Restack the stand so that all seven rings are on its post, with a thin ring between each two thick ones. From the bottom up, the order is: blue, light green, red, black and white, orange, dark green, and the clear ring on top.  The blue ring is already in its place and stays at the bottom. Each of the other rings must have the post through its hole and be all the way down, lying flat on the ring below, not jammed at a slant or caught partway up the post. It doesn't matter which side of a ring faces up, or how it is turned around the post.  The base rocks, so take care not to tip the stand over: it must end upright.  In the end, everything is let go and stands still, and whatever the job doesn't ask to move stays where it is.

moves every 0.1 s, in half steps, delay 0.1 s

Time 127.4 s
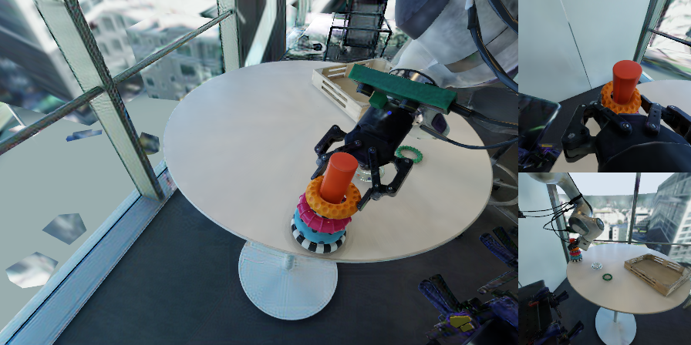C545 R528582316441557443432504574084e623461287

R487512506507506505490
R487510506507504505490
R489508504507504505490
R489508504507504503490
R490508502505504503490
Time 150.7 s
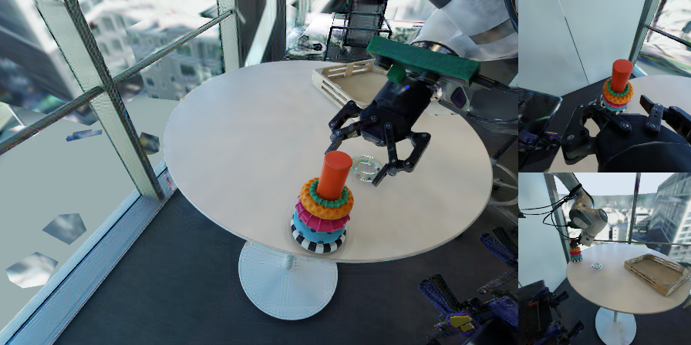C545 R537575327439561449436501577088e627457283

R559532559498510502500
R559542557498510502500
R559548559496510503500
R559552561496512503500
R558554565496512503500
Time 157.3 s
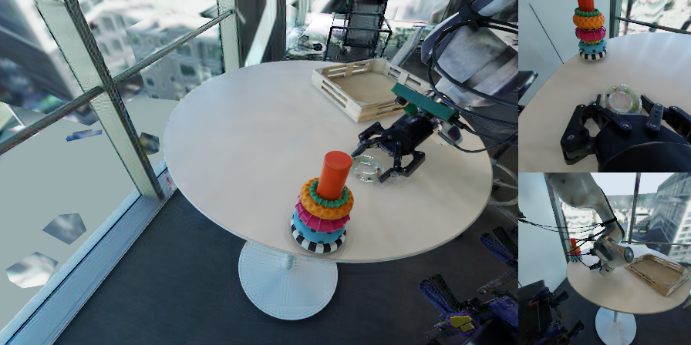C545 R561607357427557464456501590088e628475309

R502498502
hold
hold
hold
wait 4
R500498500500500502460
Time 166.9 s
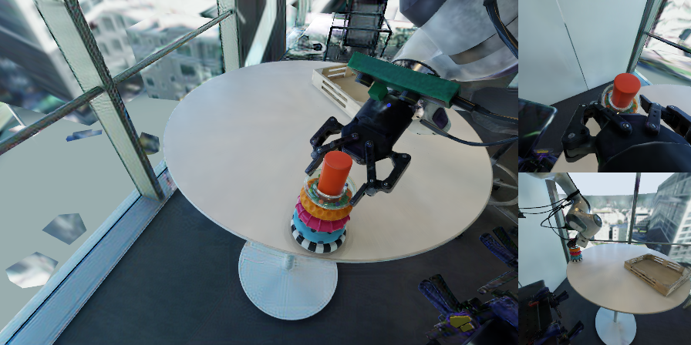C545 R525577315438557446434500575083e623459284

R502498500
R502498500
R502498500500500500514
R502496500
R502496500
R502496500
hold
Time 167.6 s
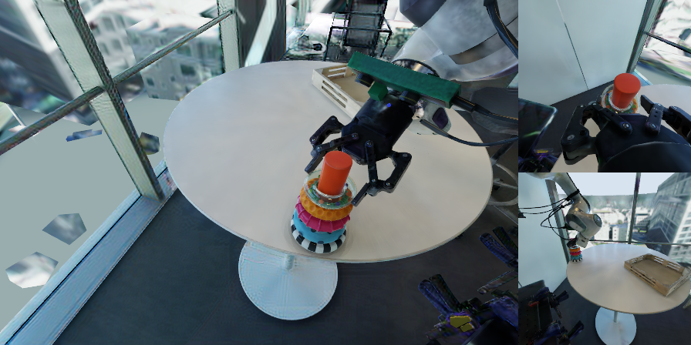C545 R525577316438557446434500575087e623459283

hold
hold
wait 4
R521498519
R543496537
R559488549
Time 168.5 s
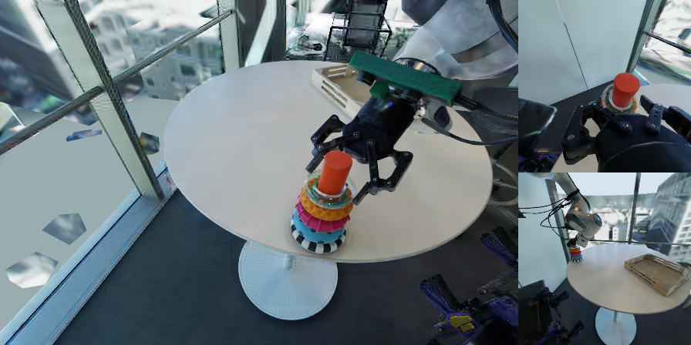C545 R526576317438557447435500576087e624458283

R565480550
R562478542
R545482527500494498500
R543468527500492498500
R548452530500492498500
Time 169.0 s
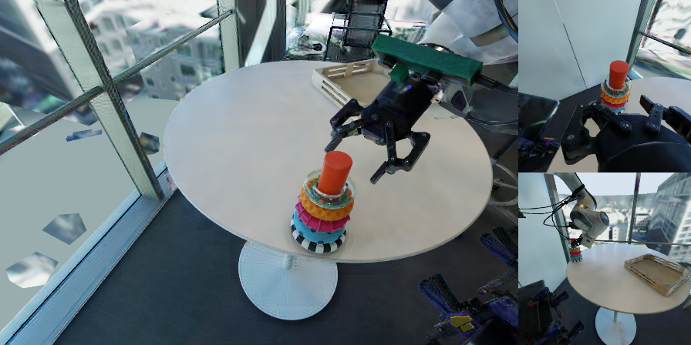C545 R535573325436557448437499577087e628457283

R541458525498492498500
R530470521498494498500
R518486511497496496500
R511498504497494494500
R508502501497494494500
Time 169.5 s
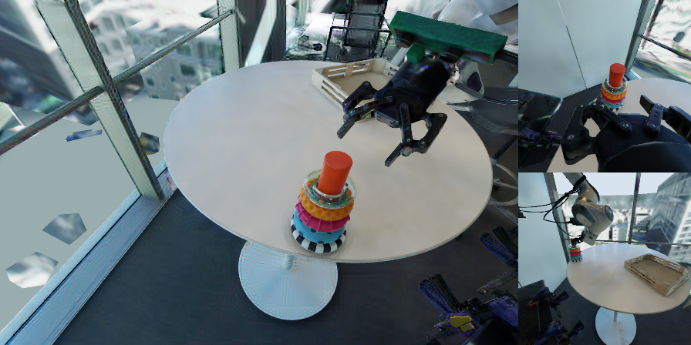C545 R539568329436556448436498577087e630456282

R508502501497494494500
R505500503497496494500
R503500506
R499502506
R497504505
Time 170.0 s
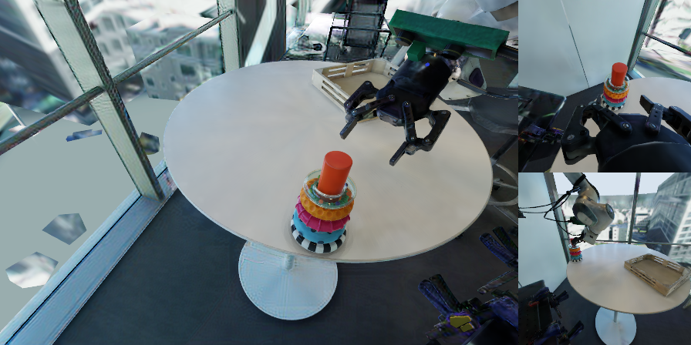C545 R541567328439558446434500575087e630456282

R496506503
R496506501
hold
hold
hold
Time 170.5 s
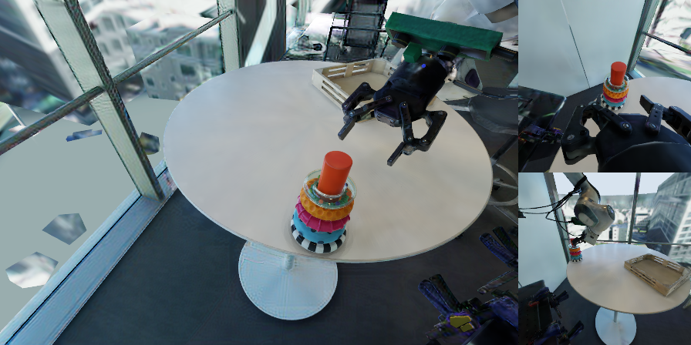C545 R540568329439557445434501575087e630457283

hold
hold
hold
hold
hold
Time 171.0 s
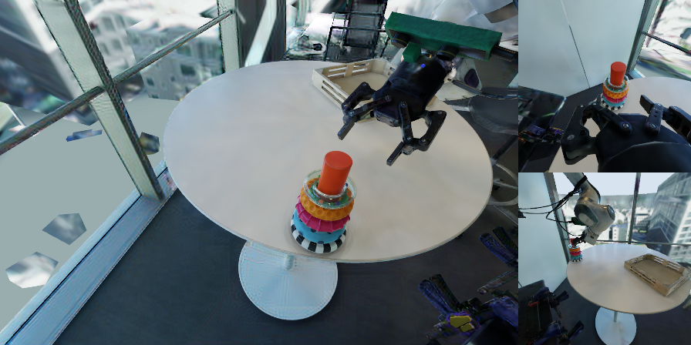C545 R540568329439557445434501575087e630457284

hold
hold
hold
hold
hold
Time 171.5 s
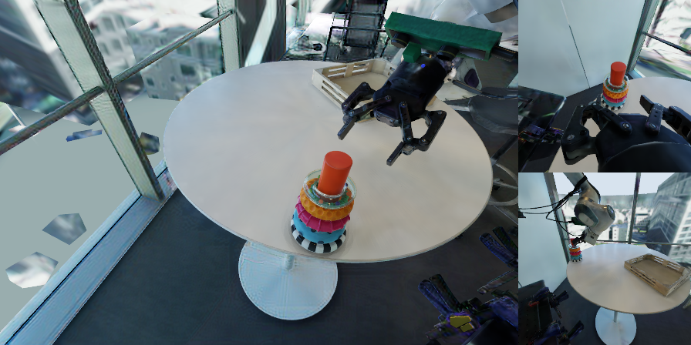C545 R540568329439557445434501575087e630457284

hold
hold
hold
hold
hold
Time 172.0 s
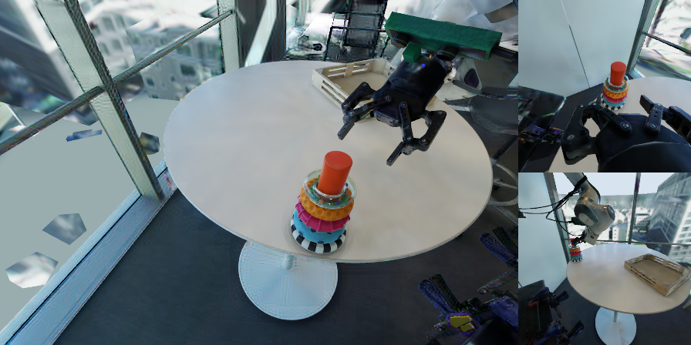C545 R540568329439557445434501575087e630457284

done
